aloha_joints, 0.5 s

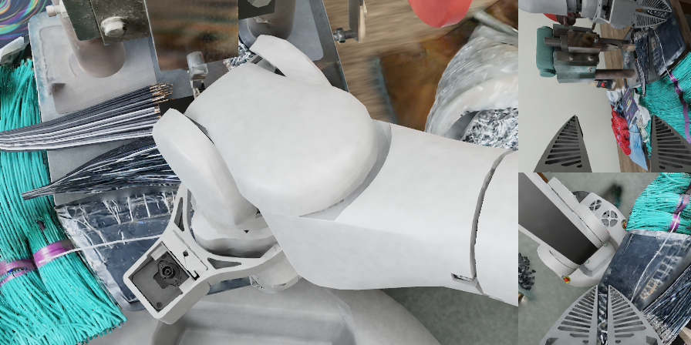R joints 11 -12 -122 -89 20 -23 57, 465 12 21, 1 -1 -100, 68 73 -1, 14. L joints 152 -16 -15 -163 81 -20 -25, 368 265 226, 94 0 -35, -35 1 -94, 119. Camera 301 -3 803, 30 2 -95, 10 -99 1
[2.652, -0.287, -0.265, -2.850, 1.405, -0.349, -0.440, 0.99, 0.190, -0.212, -2.129, -1.557, 0.346, -0.401, 0.997, 0.12]

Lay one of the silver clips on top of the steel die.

[2.652, -0.287, -0.265, -2.850, 1.405, -0.349, -0.440, 0.99, 0.367, -0.170, -2.193, -1.720, 0.127, -0.221, 0.996, 0.10]
